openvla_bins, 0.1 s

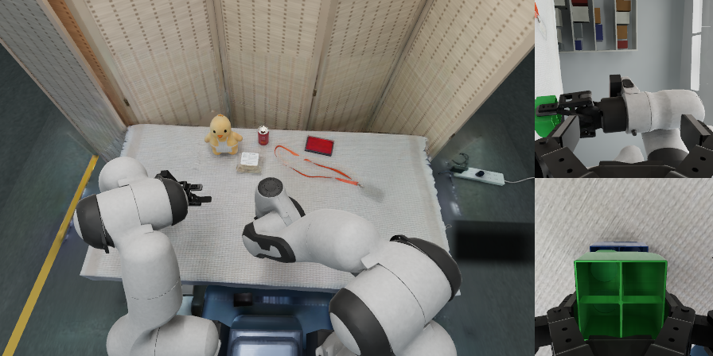R 3 188 1085, -2 50 87, 52 74 -42, 60. L -213 53 1015, 99 -7 -16, -17 -49 -86, 85. Camera 1147, 1 -49 -87

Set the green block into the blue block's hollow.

128 128 128 128 128 128 60 128 128 128 128 128 128 255
